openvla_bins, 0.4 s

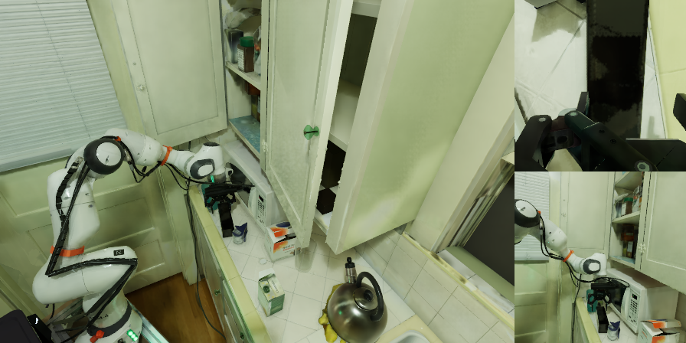R -170 189 1333, 7 89 45, -97 16 -16, 82. Camera 1006, 1 -81 -59

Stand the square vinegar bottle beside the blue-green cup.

130 139 133 128 127 129 236
